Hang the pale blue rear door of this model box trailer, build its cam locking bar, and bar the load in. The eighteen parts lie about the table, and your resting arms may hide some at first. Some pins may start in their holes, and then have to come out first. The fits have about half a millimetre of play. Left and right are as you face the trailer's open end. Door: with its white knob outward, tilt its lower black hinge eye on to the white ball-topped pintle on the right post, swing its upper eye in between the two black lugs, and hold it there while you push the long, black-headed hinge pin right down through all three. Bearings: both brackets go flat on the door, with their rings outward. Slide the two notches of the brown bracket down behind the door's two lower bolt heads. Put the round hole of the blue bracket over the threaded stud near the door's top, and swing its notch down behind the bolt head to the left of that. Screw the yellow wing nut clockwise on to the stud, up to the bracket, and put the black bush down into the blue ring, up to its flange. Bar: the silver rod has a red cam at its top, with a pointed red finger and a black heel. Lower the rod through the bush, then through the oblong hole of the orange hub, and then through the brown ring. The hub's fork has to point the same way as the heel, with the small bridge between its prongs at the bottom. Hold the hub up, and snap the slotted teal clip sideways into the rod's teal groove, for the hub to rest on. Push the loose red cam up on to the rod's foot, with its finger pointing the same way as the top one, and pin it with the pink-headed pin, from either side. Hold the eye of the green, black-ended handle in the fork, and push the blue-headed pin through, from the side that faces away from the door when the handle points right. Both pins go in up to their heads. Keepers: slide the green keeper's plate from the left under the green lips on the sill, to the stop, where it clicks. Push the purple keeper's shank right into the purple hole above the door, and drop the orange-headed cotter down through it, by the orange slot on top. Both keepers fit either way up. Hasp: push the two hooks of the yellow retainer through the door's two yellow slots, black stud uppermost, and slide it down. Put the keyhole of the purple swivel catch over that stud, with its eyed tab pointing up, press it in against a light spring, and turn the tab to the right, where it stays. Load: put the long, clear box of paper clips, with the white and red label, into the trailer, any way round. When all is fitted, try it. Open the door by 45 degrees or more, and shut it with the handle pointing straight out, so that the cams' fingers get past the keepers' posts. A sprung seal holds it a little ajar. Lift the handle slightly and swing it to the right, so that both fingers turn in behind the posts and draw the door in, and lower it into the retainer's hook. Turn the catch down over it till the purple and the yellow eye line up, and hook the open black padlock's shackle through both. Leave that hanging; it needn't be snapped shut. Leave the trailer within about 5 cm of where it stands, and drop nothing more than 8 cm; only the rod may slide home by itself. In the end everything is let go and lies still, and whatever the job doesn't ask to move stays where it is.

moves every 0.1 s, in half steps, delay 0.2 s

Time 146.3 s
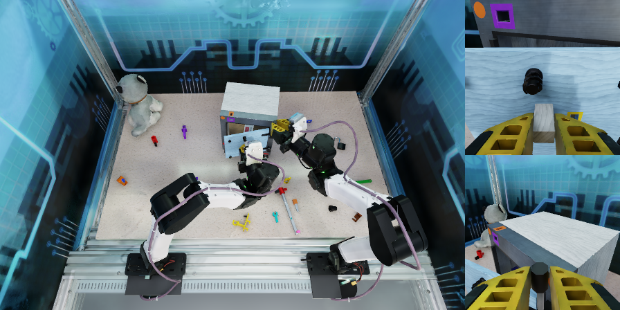C559 R531678388437499577577500563012 L508703381480511597598498521015

R500506500
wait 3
R498506500
R498510500
R496514498
R492512494
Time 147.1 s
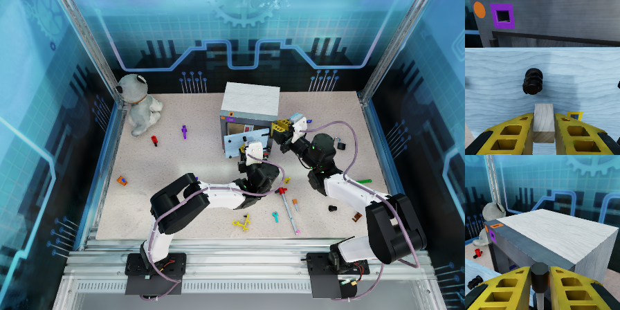C559 R531680389437500578578500563012 L508703381480511597598498521015

R494508494
R494508496
R496508498
R494510498
R494508496
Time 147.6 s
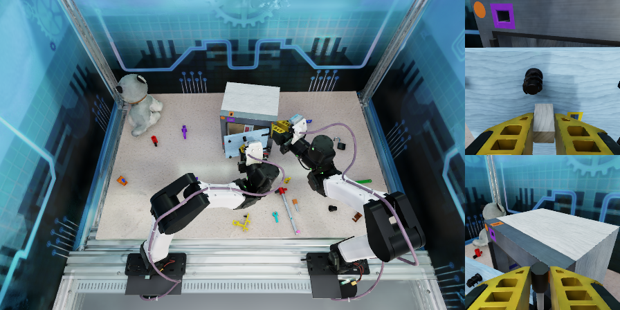C559 R531680389437498578578500563012 L508703381480511597598498521015

R494508496
R498508498
R498508500
R498508498
R498508498
R498508498
R498506500
R498506500
R498506500
R500506500
R500506500
R500504500
R500504500
R500504500
R500504500
R500504500
R502508502
R506510504
R504510504
R504510504
R504510502
R504508504
R504508504
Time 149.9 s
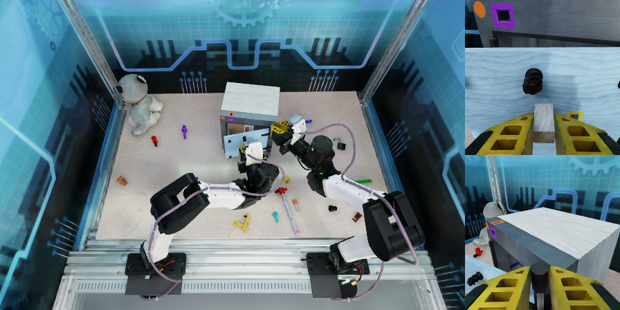C559 R531681388437499577577500563012 L508703381480511597598498521015

R502508502
R502506500
R502506500
hold
R502496500
R502496500
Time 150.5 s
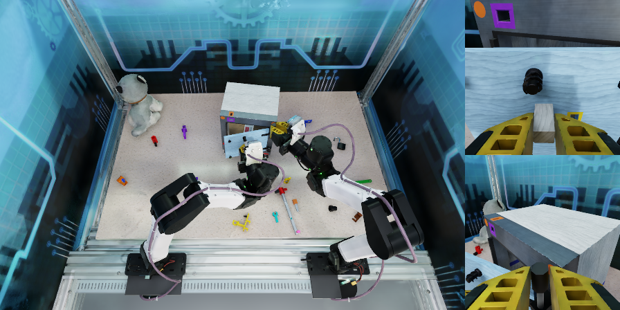C559 R530682389437500577577500563012 L508703381480511597598498521015

R502496500
R502496500
R502496500
R502496500
R502496500
hold
hold
R502502500
R502508500
R502508500
R502506500
R502506500
R502508500
R502506500
R502506500
R502506500
R502506500
R502506500
R502506500
R502506500
R502506500
R502506500
R502502500
R502496500
R502496500
R502496500
R502496500
R502496500
R502496500
R502496500
hold
R502496500
hold
R502496500
R502496500
hold
R502496500
L500498500
R502496500
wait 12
R502496500
L500498502498500502490
hold
hold
L502496500
L502496502
L502496502
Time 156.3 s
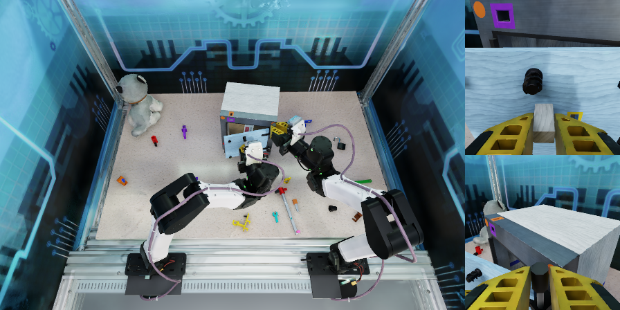C559 R531682389436499577577500564012 L508703381480511597598498521015

hold
R502496500
hold
hold
hold
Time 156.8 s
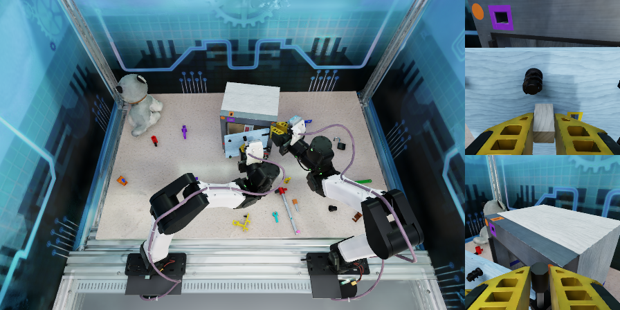C559 R531682389436499577577500564012 L508703381480512597598500521015

hold
hold
hold
hold
hold
R502496500 L500502500
hold
hold
R502496500
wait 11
L498502500500500496490
hold
hold
hold
hold
hold
hold
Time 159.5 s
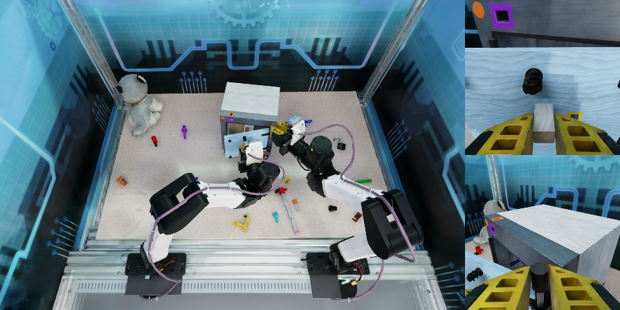C559 R531682388436499577577500564012 L508703381479512597598499521015

hold
hold
hold
hold
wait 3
L502498500500502502490
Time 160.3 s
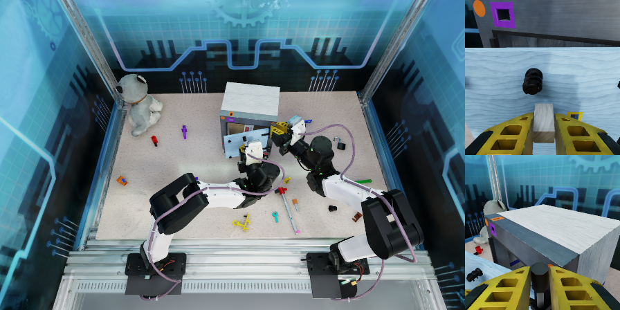C559 R531682388436499577577500564012 L508703381480512597598498521015

L502498500502502504490
hold
hold
hold
hold
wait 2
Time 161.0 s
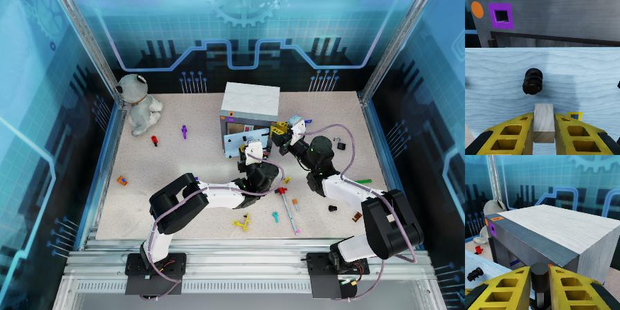C559 R531682388436499577577500564012 L508703382481512597598499520015

hold
hold
hold
hold
hold
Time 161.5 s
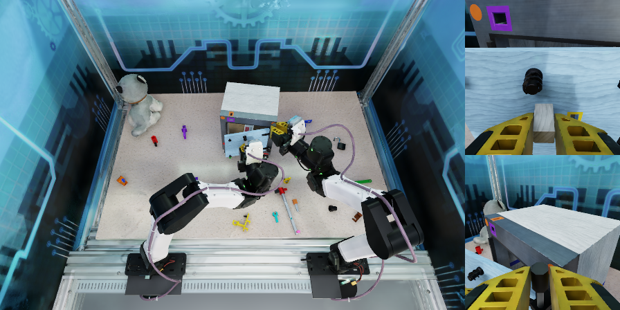C559 R531682388436499577577500564012 L508703382481511597598500519015

hold
hold
R500500500
R500504500
R500506500
R500510500
R500510500
R500510500
R500510500
R500510500
R500510500
R500510500
R500510500
R500510500
R500510500
R500510500
R500510500
R500510500
R500510500
R500506500
R500502500
R500500500
R500496500
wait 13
L498500502498500500490
L496500504498498498490
L496500502
hold
hold
hold
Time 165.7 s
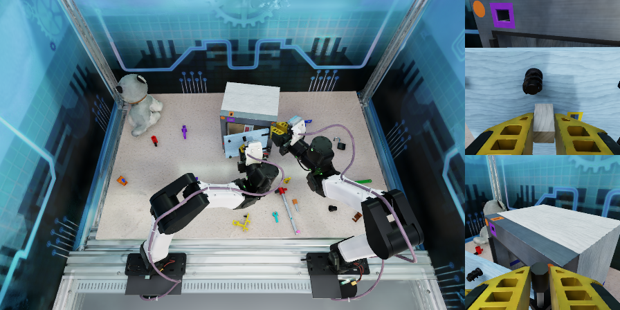C559 R531682388436499577577500564012 L508703381480511597598498520015

hold
L502496502
R498496500 L502496502
L502498502
hold
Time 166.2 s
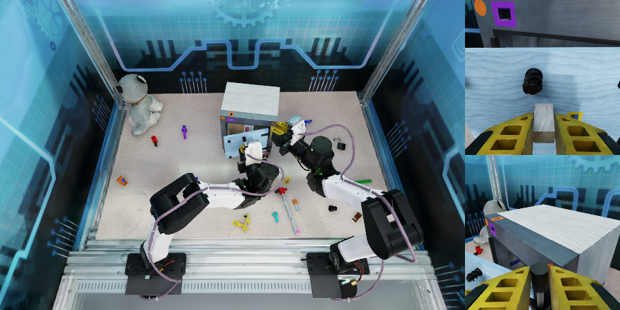C559 R531682388436499577577500564012 L508704381480512597598497521015

hold
R498496498
hold
R498496498
R498496498 L504496500498502504490
R498496498 L508496498498504506490
L508496498498504506490
R498496498 L506496500
L506496500
R498496498 L506496500
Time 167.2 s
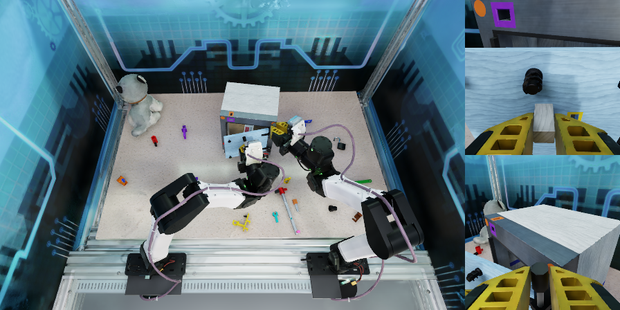C559 R531682388436499577577500564012 L508703381479512597598498521015

R498496498 L506496500
L504496500
R498496498
R498496498
R498496498
R498496498
R498496498
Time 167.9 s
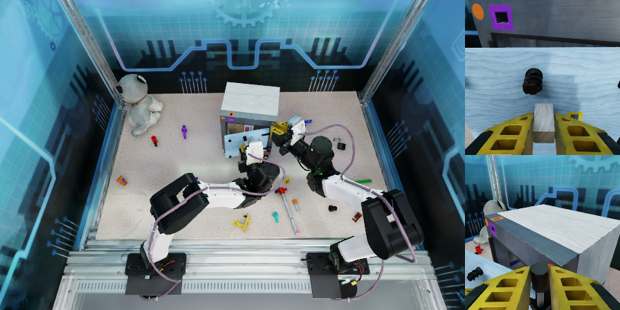C559 R531682388436499577577500564012 L508703381480512597598500521015

R498496498
hold
R498496498
R498496498 L498502500502500498490
R498496498 L498502498
hold
R498496498
R498496498
R498496498
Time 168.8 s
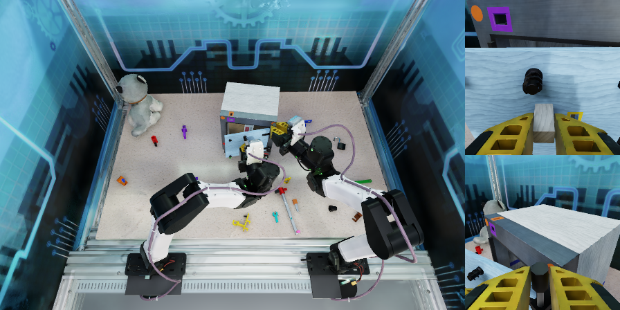C559 R531682388436499577577500564012 L508703381480512597598501520015

R498496498 L498504498
R498496498 L498502500
L498502500
R498496500
R498496500
R498496498
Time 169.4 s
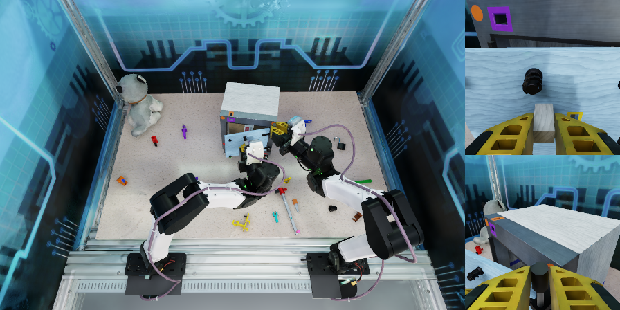C559 R531683388436499577577500564012 L508703381480511597598500520015

R498496500
hold
L496502502
L494502504500498496490
L494502504
R498496500 L498502502
R498496500
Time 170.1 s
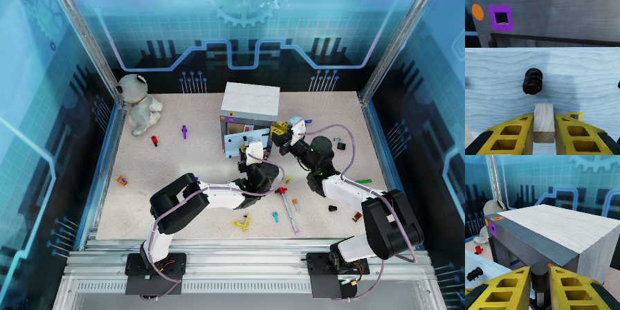C559 R531683388436500577577500564012 L508703381480511597598499520015

R498496500
hold
R498496500
R498496500
R498496500
hold
R498496500
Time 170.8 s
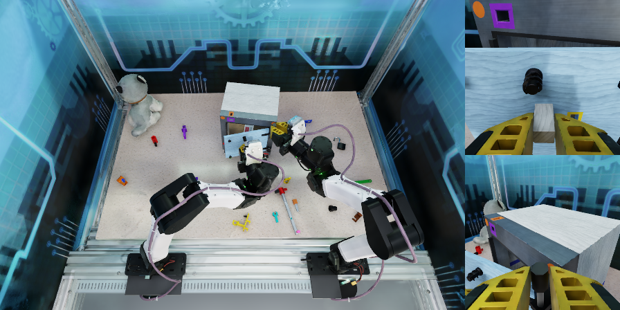C559 R531683388436500577577500564012 L508703381480512597598498520015

R498496500
hold
R498496500
R498496500
R498496500 L500498502498500502490
hold
R498496500
R498496500
R498496500
R498496500
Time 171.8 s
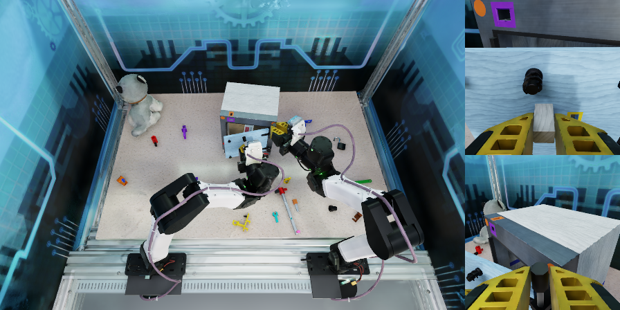C559 R531683388436500577577500564012 L508704381480512597598497521015

R498496500
R498496500
R498496500
hold
R498496500
R498496500
R498496500
R498496500
R498500500
R498504500
R498506500
R498510500
R498510500
R498510500
R498510500
R498510500
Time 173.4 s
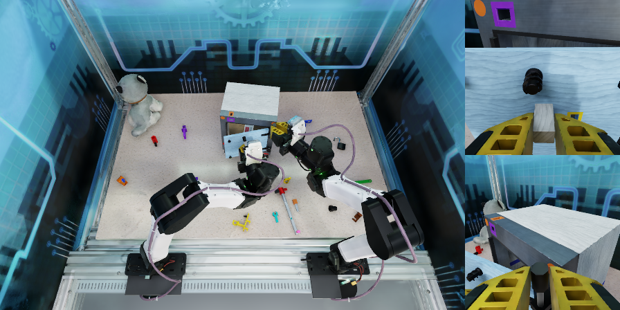C559 R531683388436500577577500564012 L508703381480512597598498521015

R498510500
R498510500
R498510500
R498510500
R498510500
R498510500
R498510500
R498510500
R498510500
R498506500
R498502500
R498500500
R498496500
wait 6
R498496500
R498496500
hold
R498496500
hold
R498496500
R500494500
R500494500
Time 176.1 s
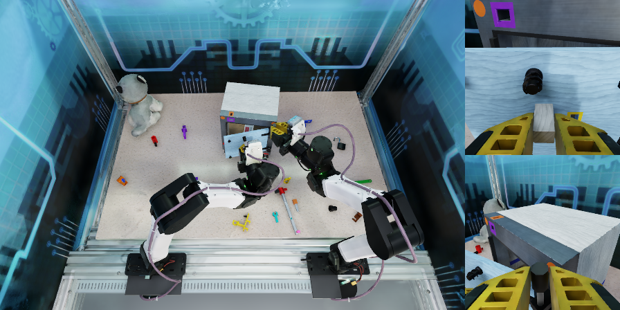C559 R531683388436500577577500564012 L508703381480512597598498521015

R500494500
R500492500 L502498500
R500492500 L506496498500502504490
R500492500 L506496498
R500494500 L506496498
R500494500 L506496498
R500492500 L506496498
R500494500 L506496498
R500494500 L504498498
R500494500
R500494500
